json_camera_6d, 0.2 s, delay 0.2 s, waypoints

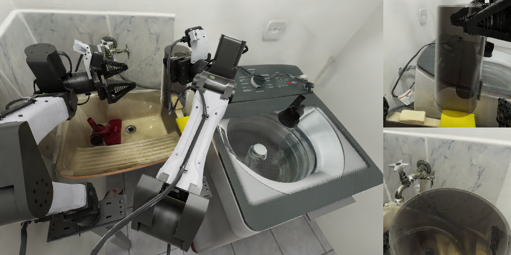R -43 -203 518, -64 -53 55, 77 -42 48, 78. L -191 -153 518, 88 -27 38, 45 73 -52, 93. Camera 820, 14 -62 -77
{"right": {"position": [-0.043, -0.203, 0.518], "rotation": [0.022, -0.731, -0.682, 0.769, -0.423, 0.479], "gripper": 0.078}, "left": {"position": [-0.191, -0.153, 0.518], "rotation": [0.139, -0.630, -0.764, 0.448, 0.728, -0.519], "gripper": 0.093}}

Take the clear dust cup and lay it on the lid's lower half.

{"right": {"position": [0.009, -0.207, 0.522], "rotation": [0.079, -0.750, -0.657, 0.902, -0.227, 0.367], "gripper": 0.064}, "left": {"position": [-0.191, -0.152, 0.520], "rotation": [0.137, -0.637, -0.759, 0.450, 0.722, -0.525], "gripper": 0.094}}
